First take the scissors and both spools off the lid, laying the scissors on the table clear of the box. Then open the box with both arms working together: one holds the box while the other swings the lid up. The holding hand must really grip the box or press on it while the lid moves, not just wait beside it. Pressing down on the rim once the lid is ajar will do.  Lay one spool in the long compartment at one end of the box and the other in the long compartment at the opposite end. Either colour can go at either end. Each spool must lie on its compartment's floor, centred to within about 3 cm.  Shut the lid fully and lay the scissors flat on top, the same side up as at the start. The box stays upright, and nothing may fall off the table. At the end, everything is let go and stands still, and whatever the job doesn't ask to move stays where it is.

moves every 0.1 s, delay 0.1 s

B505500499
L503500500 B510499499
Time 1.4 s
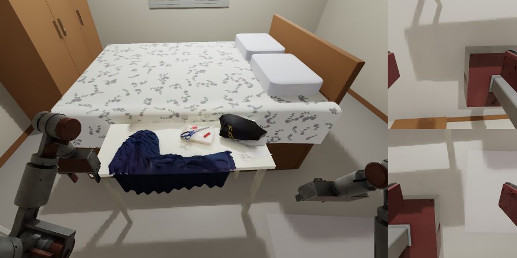C542 R606664335500595530600501498084e622652261 L392662353499600500600501499084e384639293 E500543

L503500501 B515499500
L503500501 B518498500
L502499500 B520498500
B520498500
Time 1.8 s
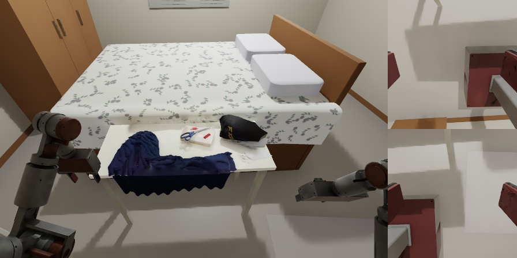C542 R607665335500595530600501498084e624652260 L393662352499600500600501499084e385639292 E500543

B520497500
B520497500
B520497500
B520497500
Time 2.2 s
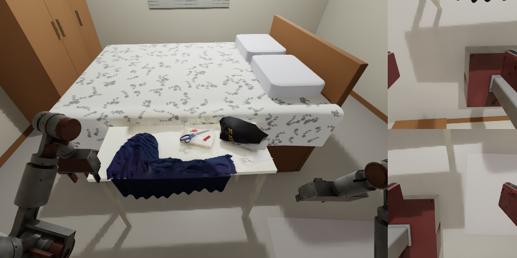C542 R609664335499595530600501499084e626651261 L395661351499600500600501500084e388638290 E500543

B520498500
B520498500
B519498500
B519497500
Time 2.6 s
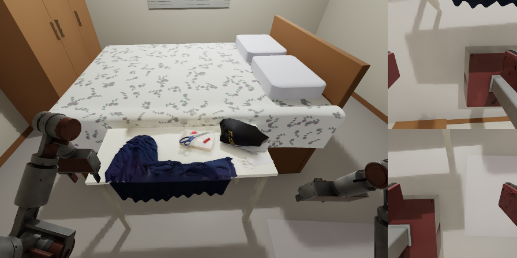C542 R606670331500595530600501497084e622657257 L393667351499600500600501499084e384644290 E500543

B519497500
B520497500
B520497500
B520497500
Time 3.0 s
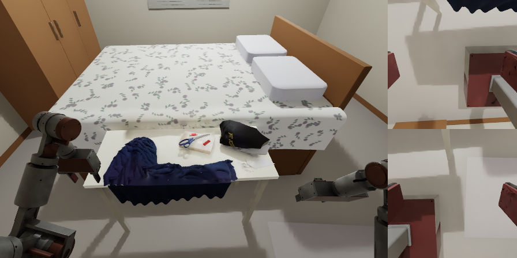C542 R609665337499595530600501499084e626653262 L395663353499600500600501500084e388640292 E500543

B520497500
B520497500
B520498500
B520498499
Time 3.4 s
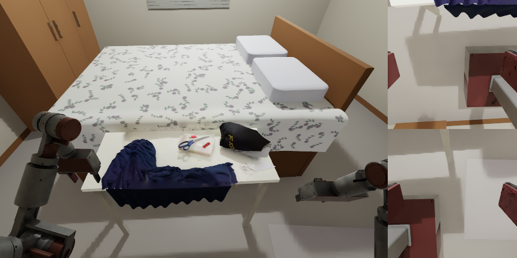C542 R606666335500595530600501497084e623653260 L393663353499600500600501499084e385640293 E500543

B520498500
B520497500
B520497500
B520497500
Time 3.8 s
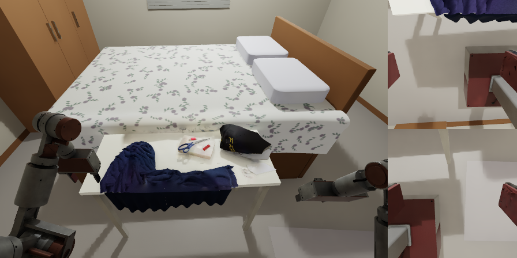C542 R607660331500595530600501497084e623647257 L393658350499600500600501499084e385635289 E500543

B520497500
B520497500
B519497500
B519497500
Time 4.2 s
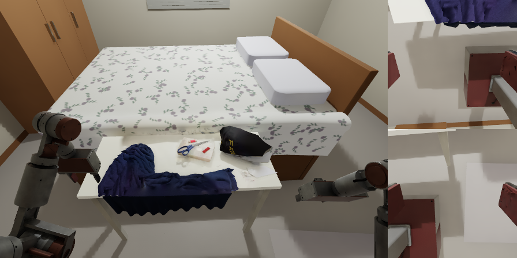C543 R604665334500595530600501497084e620652260 L390663353499600500600501499084e382640293 E500543

B519498500
B520498500
B520498500
B520497500
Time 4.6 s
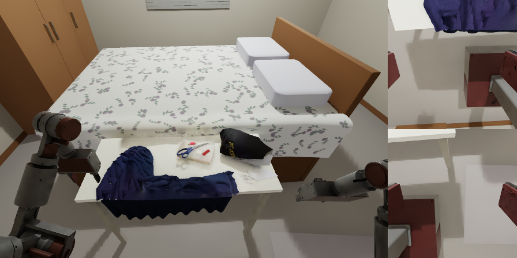C542 R609664336500595530600501498084e626652261 L395662353499600500600501499084e387639292 E500543

B520497500
B520497500
B520497500
B520497500
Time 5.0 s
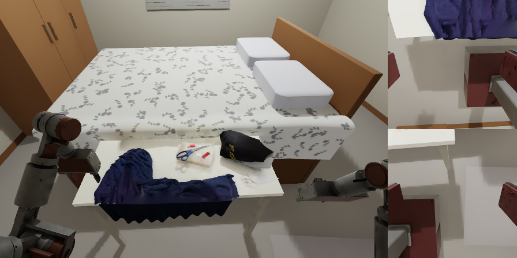C543 R607666336500595530600501498084e624654262 L394664354499600500600501499084e386641293 E500543

B520497500
B520497500
B520498499
B520498500
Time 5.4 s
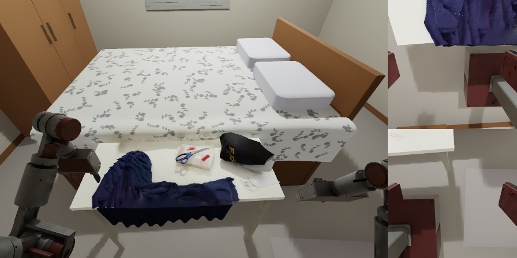C542 R610664333500595530600501497084e626651259 L397661352499600500600501499084e388638292 E500543

B520498500
B519497500
B519497500
B519497500
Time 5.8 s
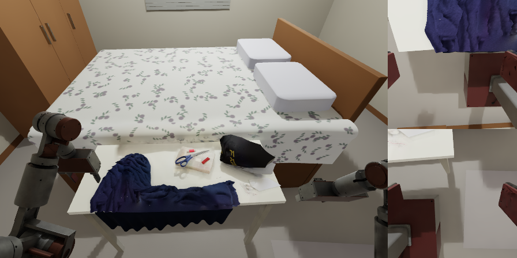C542 R606665333500595530600501498084e622652259 L392663352499600500600501499084e384640291 E500543

B520497500
B520497500
B520497500
B520497500
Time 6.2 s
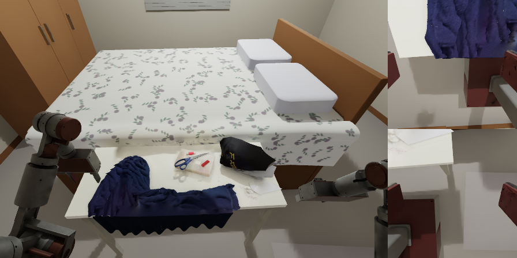C543 R609669334500595530600501498084e626656260 L396666351499600500600501500084e388643290 E500543

B520498500
B520498500
B520498500
B520497500
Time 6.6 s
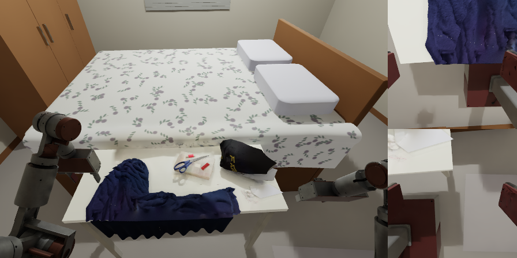C542 R607666337500595530600501498084e624653262 L393663355499600500600501499084e385640294 E500543

B520497500
B520497500
B520497500
B519497500
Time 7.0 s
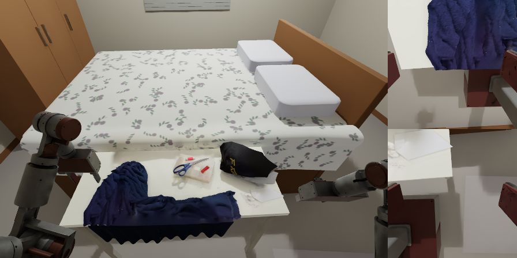C542 R606666335500595530600501498084e623653260 L392663352499600500600501500084e384640291 E500543

B519497500
B519497500
B520498500
B520498500
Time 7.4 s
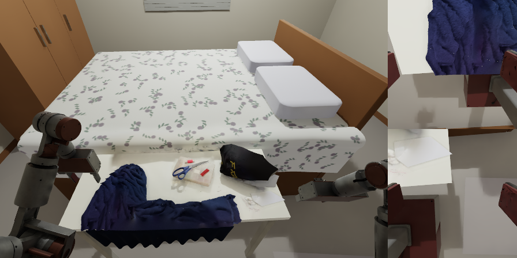C542 R606665334500595530600501498084e622653260 L392663353499600500600501499084e384640292 E500543

B520498500
B520497499
B520497499
B520497500
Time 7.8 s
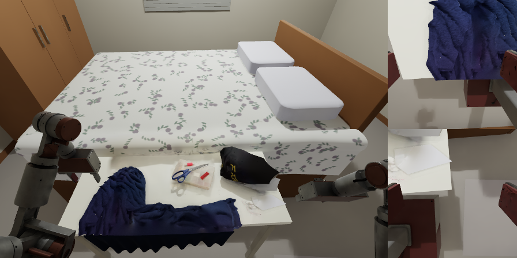C542 R608664337499595530600501499084e625651263 L395661354499600500600501500084e387638293 E500543

B520497500
B520497500
B520497500
B520498500
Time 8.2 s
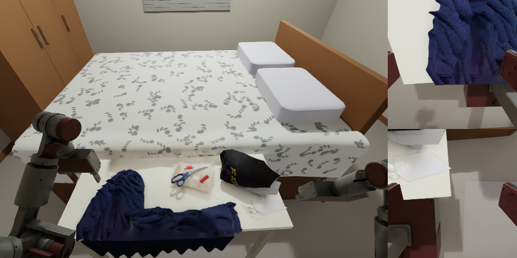C543 R603666331500595530600501496084e618653256 L390664353499600500600501497084e380641292 E500543

B520498500
B519498500
B519497500
B519497500
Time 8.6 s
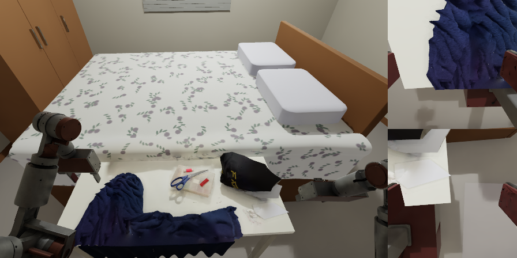C542 R604664336500595530600501497084e620651262 L390661355499600500600501499084e382638295 E500543

B520497500
B520497500
B520497500
B520497500
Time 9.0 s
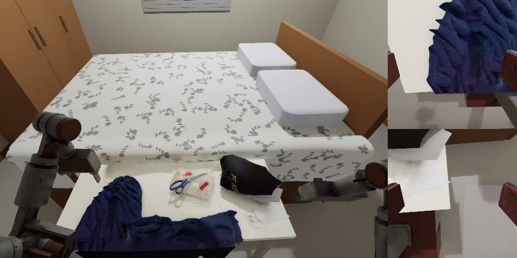C542 R607666336499595530600501499084e625653262 L394664351499600500600501500084e387641291 E500543

B520497500
B520498500
B520498500
B520498500
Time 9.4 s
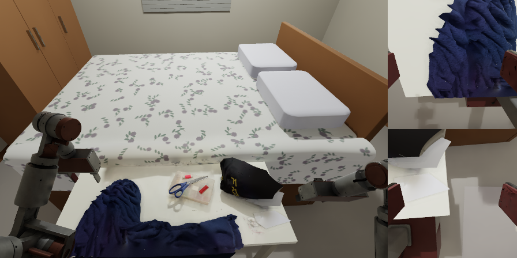C542 R608665338500595530600501498084e625652263 L395662356499600500600501499084e387639295 E500543

B520497500
B520497500
B515497500
B510498500
